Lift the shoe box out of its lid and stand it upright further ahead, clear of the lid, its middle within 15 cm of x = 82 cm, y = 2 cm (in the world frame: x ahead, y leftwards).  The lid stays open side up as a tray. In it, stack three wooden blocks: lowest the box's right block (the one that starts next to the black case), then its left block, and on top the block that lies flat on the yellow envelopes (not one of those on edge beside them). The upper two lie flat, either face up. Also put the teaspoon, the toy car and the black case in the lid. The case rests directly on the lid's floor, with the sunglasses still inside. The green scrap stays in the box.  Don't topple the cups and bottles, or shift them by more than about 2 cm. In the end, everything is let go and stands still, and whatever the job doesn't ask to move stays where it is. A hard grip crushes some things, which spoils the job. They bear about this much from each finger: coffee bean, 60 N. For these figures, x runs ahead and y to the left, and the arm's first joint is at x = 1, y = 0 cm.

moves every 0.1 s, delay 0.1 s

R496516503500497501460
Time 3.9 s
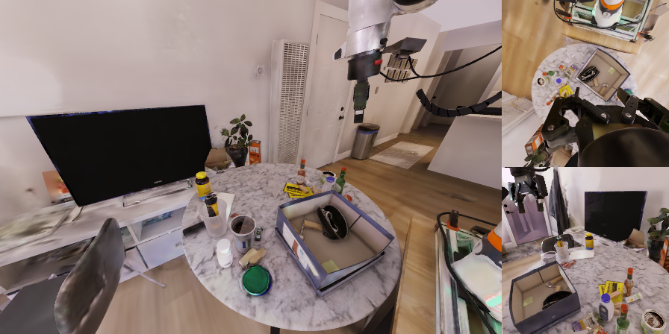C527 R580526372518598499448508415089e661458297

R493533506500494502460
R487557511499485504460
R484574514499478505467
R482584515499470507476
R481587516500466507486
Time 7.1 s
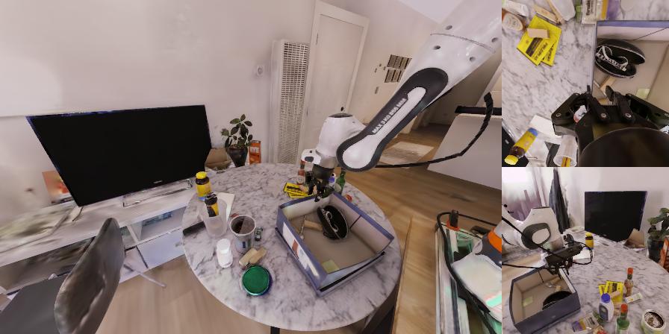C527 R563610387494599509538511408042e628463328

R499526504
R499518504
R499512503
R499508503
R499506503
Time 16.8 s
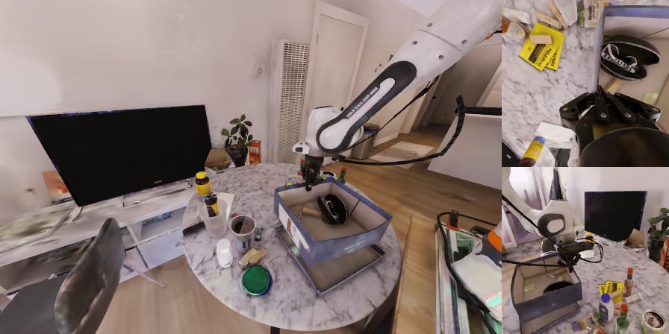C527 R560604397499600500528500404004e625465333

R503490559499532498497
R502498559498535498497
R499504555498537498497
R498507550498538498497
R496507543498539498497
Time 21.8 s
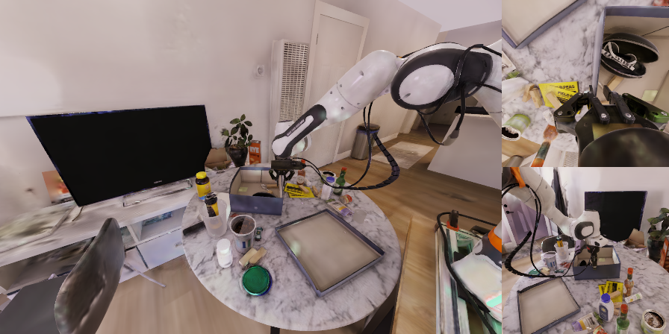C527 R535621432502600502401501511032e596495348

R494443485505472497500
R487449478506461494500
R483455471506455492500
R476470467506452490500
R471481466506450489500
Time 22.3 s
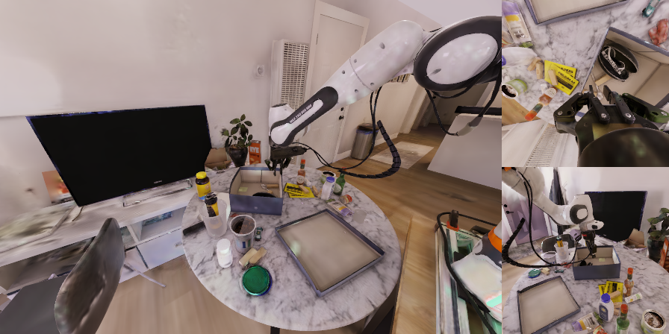C527 R529603430507599513404510474032e599488342

R469500469505450487500
R468513474504450486500
R473527485503454486500
R476537495503457486500
R482541506502466489500
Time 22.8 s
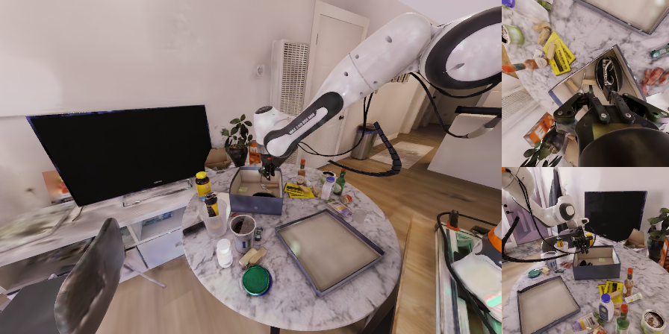C527 R519604420514596526438529427032e595488337

R487542511501474492500
R489529510500483497500
R490516508500489500500
R490504505499493502500
R491498503499495502500
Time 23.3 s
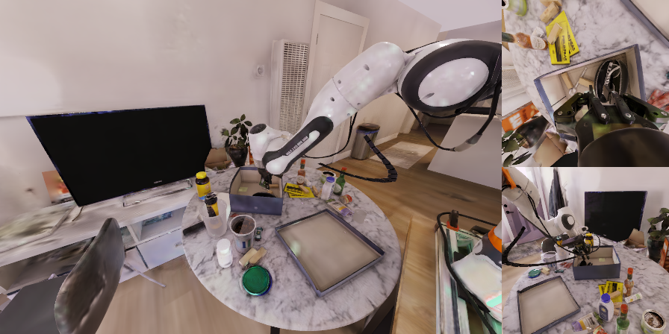C527 R518616422518593532460536416032e590496339

R491496501499495502500
R492498500499496502500
R494500499499497502500
R496501499498498502500
R498501498
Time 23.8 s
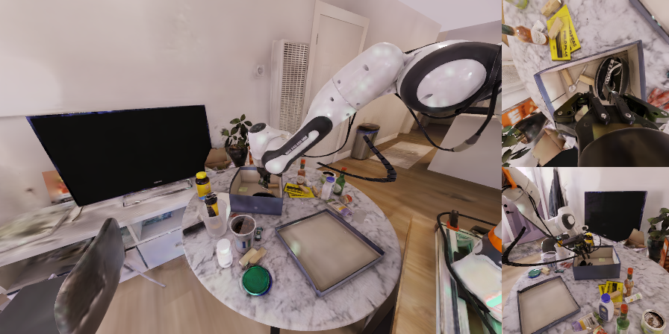C527 R516616423515593532463536414032e590497339

hold
hold
R500499498
R500499498
hold
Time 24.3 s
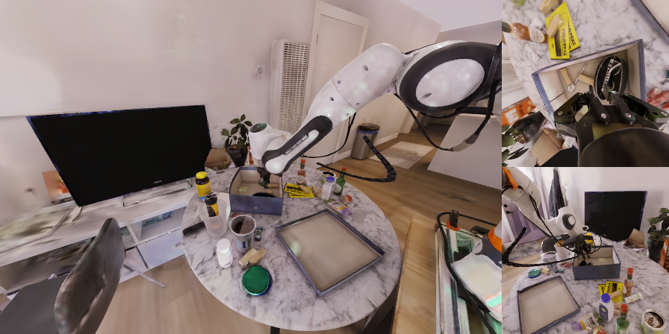C527 R516616423514594531463534414032e590497340

hold
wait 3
R499509505500500498500
R497520510499500496500
R497531514499500495500
R498541518499500495500
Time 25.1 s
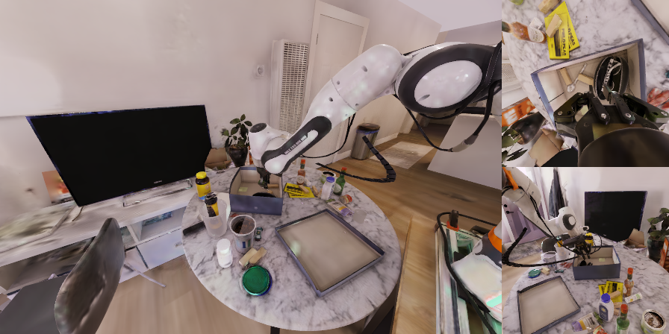C527 R515617423515594531463534413032e589498341

R499543518499500496500
R500541516
R502533510
R504525505
R502516502
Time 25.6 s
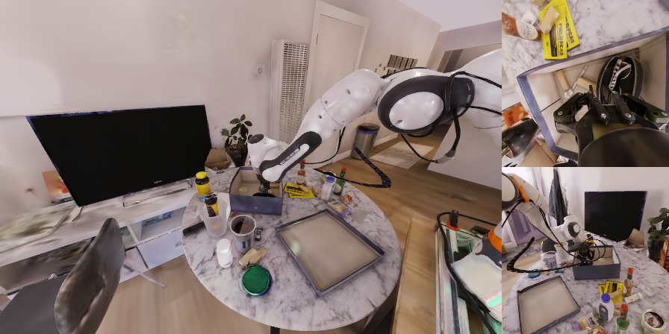C527 R517629427518594529465534413032e586507345

R500510502
R499506502
R499506502
R499506502
R499506502
R499505502
R499503502
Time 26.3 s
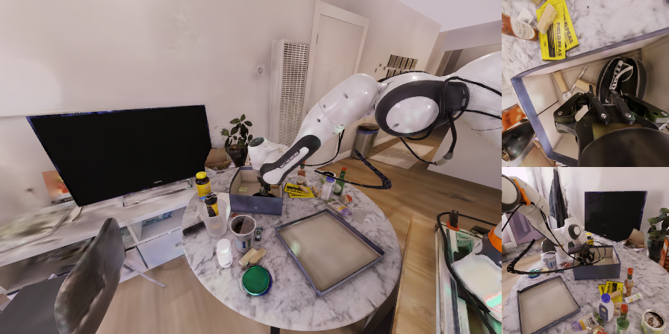C527 R518632427519594529465534413032e586509345

R498501502
hold
hold
hold
hold
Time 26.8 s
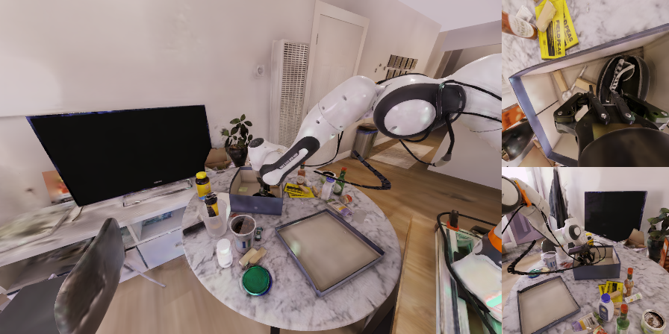C527 R517633428518594530465534413032e586510345

hold
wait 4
R502500499500501500469
R502500499500501500469
R502500499500501500472
R501500499500500500482
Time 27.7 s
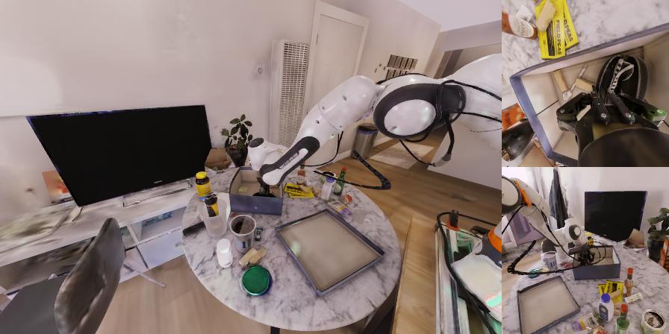C527 R517633428518594530465534413014e586510345

R501500499500500500492
hold
R500485500
R500471501
R497449505
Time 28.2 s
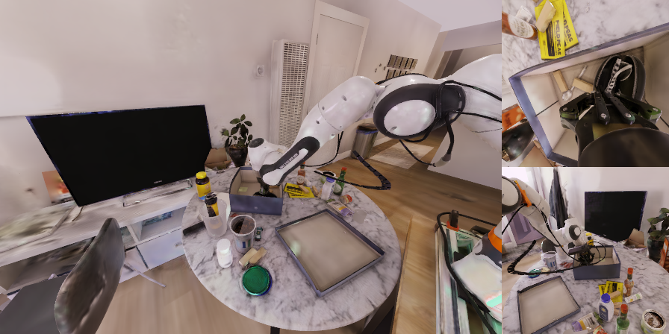C527 R517633428518594530465534413004e586510345

R495429508
R497418504
R500415498
R510427481499500498496
R518439466499503498496
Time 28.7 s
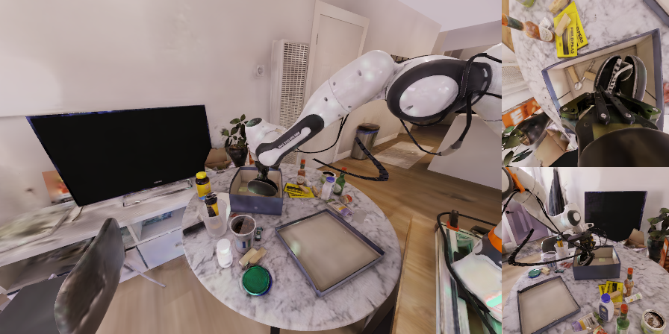C527 R515613431518594530462535415004e589502344

R530457445499507497496
R539469430499511497496
R547479422500514496496
R552485419501516496497
R556491419501518497497
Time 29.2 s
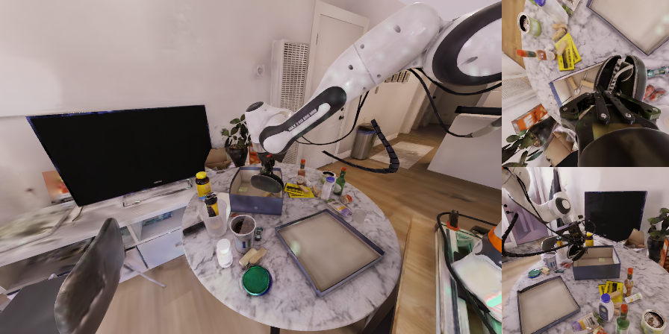C527 R521597413524593527453536420004e596486334

R557496420502519497497
R557501422502520497497
R556505424503521497497
R555511427504521496497
R554516429504520496497
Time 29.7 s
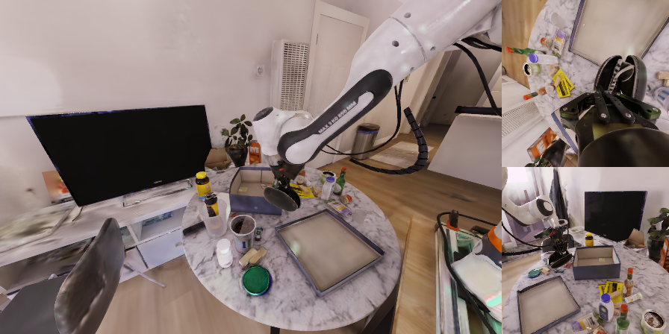C527 R535598388533591523437540433004e604475325

R553524433505519496497
R551530435505518497497
R547539441505517497497
R541546446505515498497
R533551458504513499497
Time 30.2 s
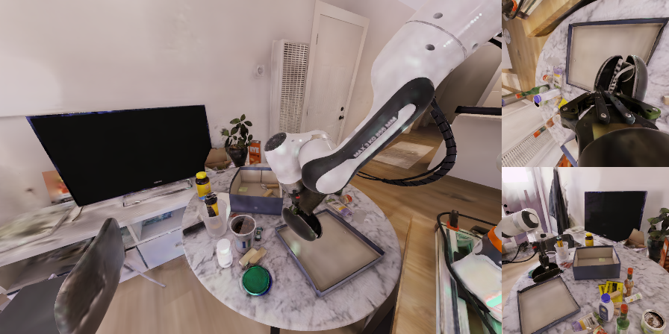C527 R554611362546587518425549455003e606472318

R525555467503511500497
R515551480501507501497
R508546489500505501497
R501534495499503501497
R497524498
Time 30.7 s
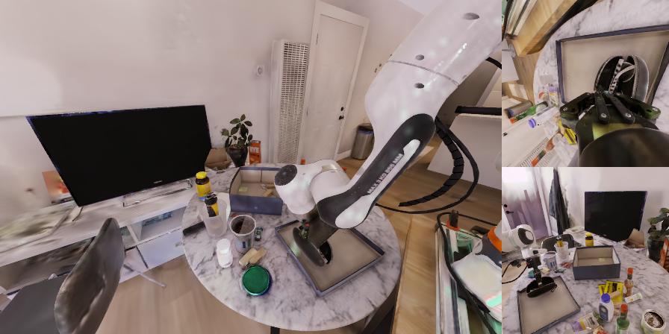C527 R562628352549586517422551464003e600477317

R495514500
R493507500
R494504500
R495502500
R496502499
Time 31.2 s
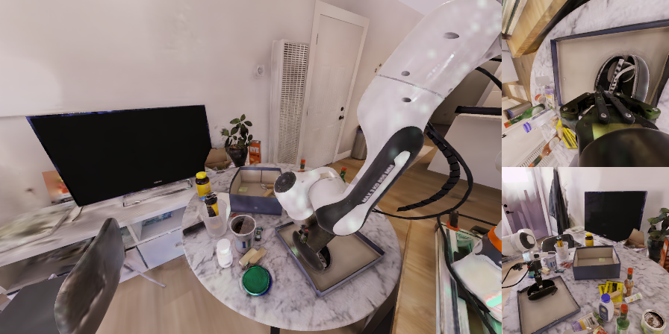C527 R562632352549586517422552464003e597479317

R497502499
R497502500
R498502500
R499502501
hold
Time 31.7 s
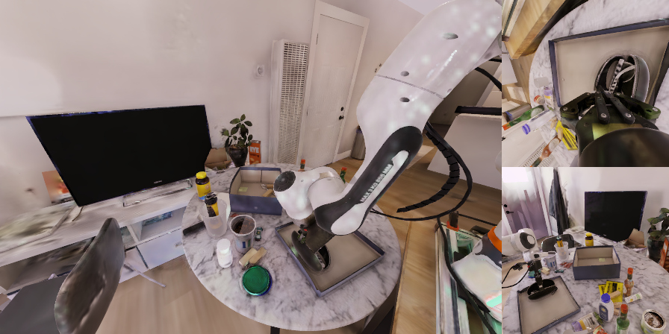C527 R561633352548586516421550465003e596480317

hold
hold
hold
R500500500500499500522
R500500500500499500522
R493487498500499500519
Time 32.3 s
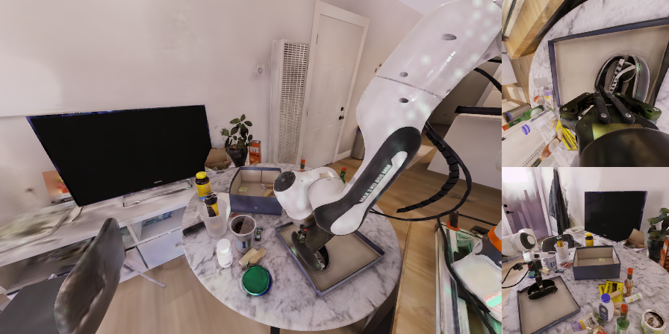C527 R561633352548586515421550466010e596480317

R486474496500499500510
R477459498501502501500
R473447500502505502500
R467441515504510505500
R464441530506514507500
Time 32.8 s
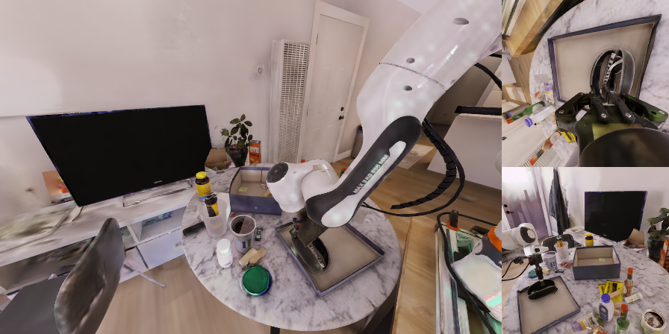C527 R553625353546588516419548467025e598478317

R465449548508520509500
R467457560508524511500
R471468567509527512500
R472476570509529512500
R472486572508530512500
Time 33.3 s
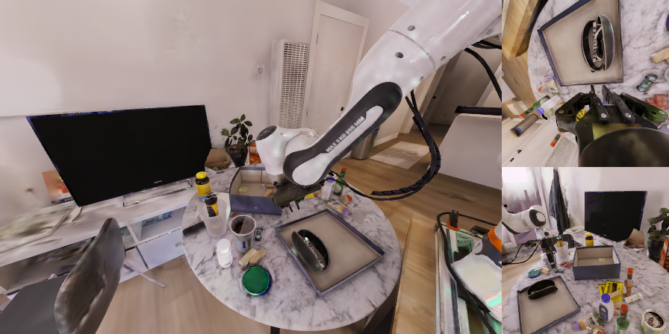C527 R538609373535593513407536491025e601476321

R469495573508531513500
R468505576507531513500
R468511579507532513500
R468517580506532513500
R468520580505531513500
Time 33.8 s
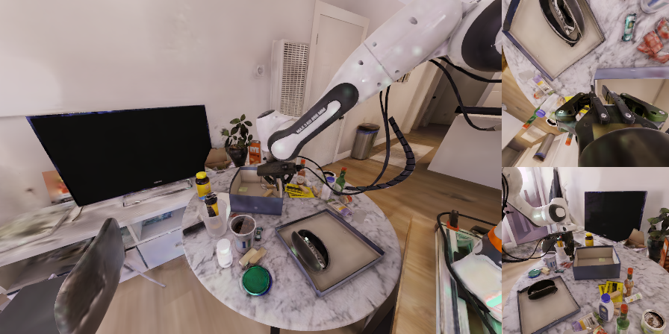C527 R529606402522597510406518528025e597483331

R469527579504529512500
R469532577503528511500
R472540566502524509500
R474546556501521508500
R481547535500516506500
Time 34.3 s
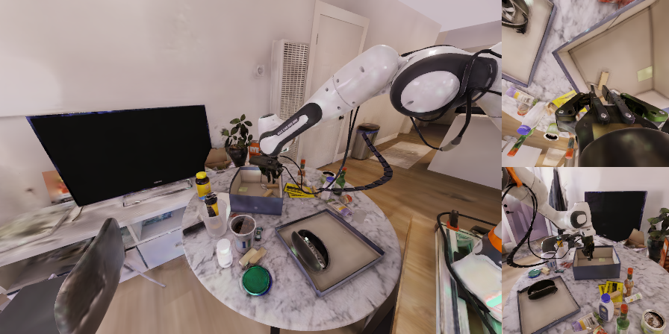C527 R522616430510599508418504558025e591500345

R488545518500513504500
R490529507500509503500
R491513501501506502500
R490501499500504502500
R492495498500504501500
